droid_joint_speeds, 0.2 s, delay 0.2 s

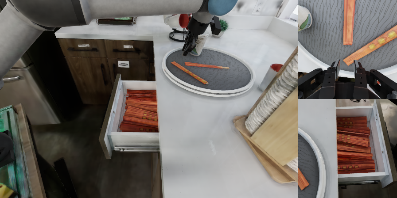R joints -201 -38 37 -85 -73 22, 831 -95 109, 3 30 -95, -69 -69 -24, 28. Camera 277 -500 407, 47 56 -69, 78 -62 3

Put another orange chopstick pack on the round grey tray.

[0.00, 0.00, 0.00, 0.00, 0.00, 0.00, 0.67]
